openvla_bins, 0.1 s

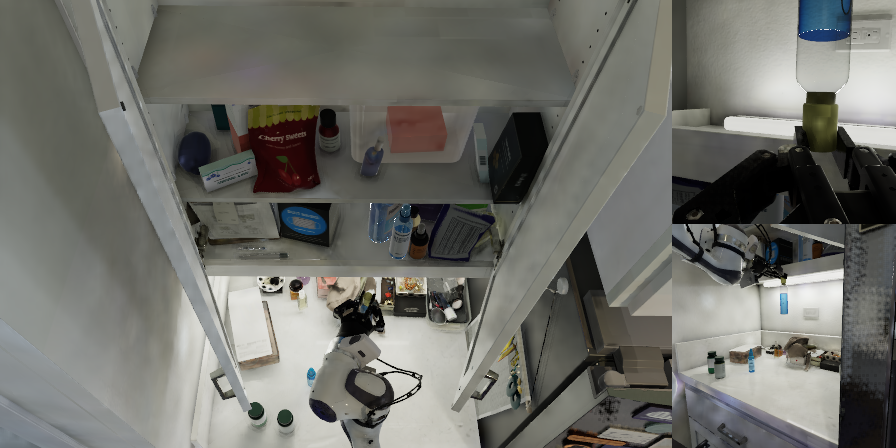R 83 191 1415, 32 -61 72, -94 -27 20, 24. Camera 1744, 1 -56 -83

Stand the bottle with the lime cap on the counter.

133 140 146 128 131 131 0
